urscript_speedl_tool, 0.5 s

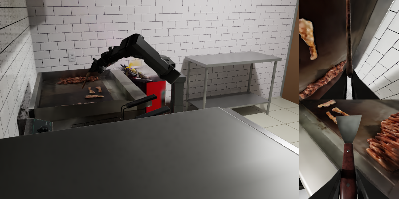R -341 492 2283, -29 61 -73, -91 6 42, 24. L -433 464 1872, -79 62 3, -57 -70 -43, 6. Base. Camera 995, 0 34 94, 100 0 0

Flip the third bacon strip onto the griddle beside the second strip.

speedl(in_tool([0.000, 0.000, 0.000, 0.00, 0.00, 0.00]), a=5) # right
rq_move(255) # right
speedl(in_tool([-0.064, -0.027, 0.072, 0.09, 0.47, 0.34]), a=5) # left
rq_move(254) # left
set_base([0.000, 0.000, -0.001])
